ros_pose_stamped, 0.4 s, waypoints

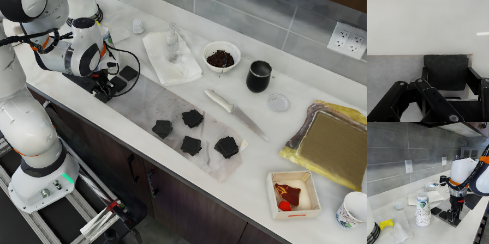R 308 153 14, -1 0 -100, -15 99 0, 54. Camera -50 -661 1043, 39 41 -82, 72 -69 0
pose: {position: {x: 0.3081, y: 0.1528, z: 0.0142}, orientation: {x: 0.075, y: -0.997, z: -0.001, w: 0.006}}
gripper: {position: 0.0538}

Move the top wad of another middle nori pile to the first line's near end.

pose: {position: {x: 0.3099, y: 0.1498, z: 0.0139}, orientation: {x: 0.076, y: -0.997, z: 0.000, w: -0.001}}
gripper: {position: 0.0131}
